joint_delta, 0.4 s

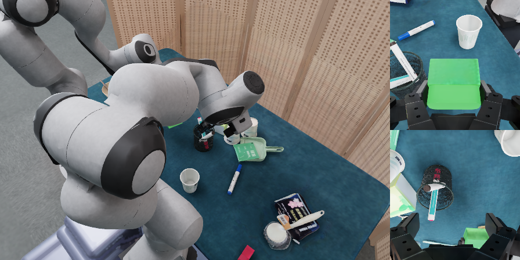R joints 9 -26 7 -158 39 131 37, 348 -76 239, -1 44 -90, -100 6 4, 79. L joints -27 -15 28 -162 -50 125 95, 300 105 171, -16 -72 -68, -98 21 0, 56. Camera -122 -538 1010, 41 48 -77, 76 -65 0

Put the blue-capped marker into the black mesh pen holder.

R461530537508449517614500 L539575557545605412608490
